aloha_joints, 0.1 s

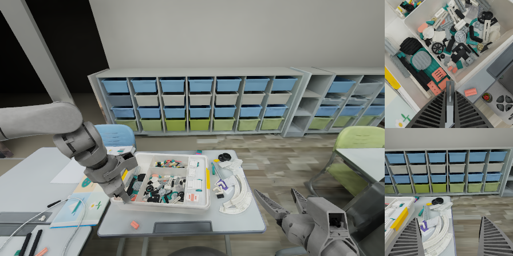R joints -129 2 8 -163 5 -17 6, 334 -254 213, 92 1 -38, 2 -100 0, 119. L joints -55 84 117 -132 -94 73 13, 367 298 114, 11 -5 -99, -70 -71 -4, 13. Base. Camera 45 26 666, 84 1 -55, 1 -100 0
[-0.968, 1.464, 2.043, -2.298, -1.648, 1.283, 0.235, 0.11, -2.250, 0.042, 0.141, -2.848, 0.093, -0.292, 0.100, 0.99, 0.000, 0.000, 0.000]

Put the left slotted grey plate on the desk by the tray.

[-1.033, 1.530, 2.150, -2.336, -1.608, 1.319, 0.220, 0.07, -2.250, 0.042, 0.141, -2.848, 0.093, -0.292, 0.100, 0.99, 0.000, 0.000, -0.001]
